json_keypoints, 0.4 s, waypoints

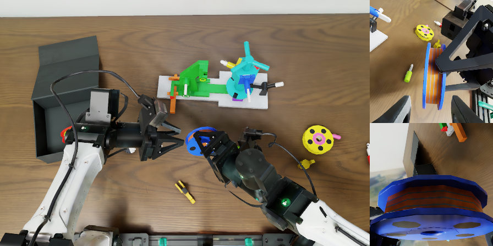R 236 6 190, 62 64 -46, -32 -33 -89, 85. L 250 68 218, 7 -93 -35, -88 -23 43, 34. Camera 42 40 915, 33 2 -94, 0 -100 -2
{"right": {"points": [162.1, -71.3, 245.1, 252.7, 22.7, 236.5, 219.1, -11.5, 143.6]}, "left": {"points": [241.1, 180.2, 260.2, 226.3, 62.0, 229.7, 273.6, 74.4, 206.6]}}

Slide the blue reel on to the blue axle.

{"right": {"points": [163.8, -75.4, 236.8, 247.7, 11.3, 207.5, 227.2, -11.4, 151.4]}, "left": {"points": [234.1, 212.9, 305.9, 233.8, 99.4, 258.4, 280.8, 119.6, 240.7]}}
